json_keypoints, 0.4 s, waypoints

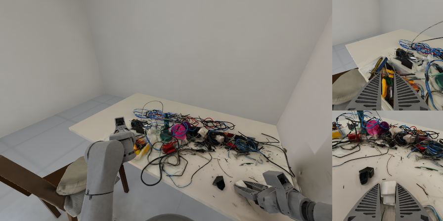R 241 -313 24, 70 28 -65, 37 -93 0, 41. L 450 254 140, 79 29 -55, 35 -94 0, 30. Base. Camera -118 24 617, 87 0 -49, 0 -100 0
{"right": {"points": [156.2, -347.2, 102.7, 229.4, -285.4, 24.5, 251.8, -341.6, 24.4]}, "left": {"points": [355.6, 218.8, 205.5, 458.5, 230.5, 140.0, 441.1, 277.1, 139.9]}, "base": [0.0, 0.0, 0.000]}

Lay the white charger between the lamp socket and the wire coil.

{"right": {"points": [156.1, -347.6, 96.1, 225.6, -276.2, 18.0, 255.6, -351.7, 17.8]}, "left": {"points": [345.3, 229.7, 206.5, 450.0, 237.4, 142.9, 433.9, 286.1, 142.9]}}
